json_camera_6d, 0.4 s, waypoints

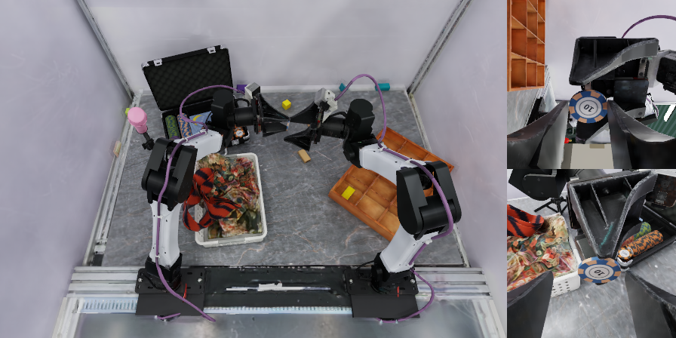R 108 -121 902, -97 -19 15, 24 -83 50, 70. L 90 -140 914, 99 -11 5, -1 -51 -86, 37. Camera 960, -2 -49 -87
{"right": {"position": [0.108, -0.121, 0.902], "rotation": [-0.032, -0.519, -0.854, 0.239, -0.834, 0.497], "gripper": 0.070}, "left": {"position": [0.090, -0.140, 0.914], "rotation": [-0.121, -0.855, 0.504, -0.011, -0.507, -0.862], "gripper": 0.037}}

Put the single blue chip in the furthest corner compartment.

{"right": {"position": [0.106, -0.133, 0.900], "rotation": [-0.031, -0.505, -0.863, 0.262, -0.837, 0.480], "gripper": 0.070}, "left": {"position": [0.090, -0.140, 0.914], "rotation": [-0.121, -0.855, 0.504, -0.011, -0.507, -0.862], "gripper": 0.027}}
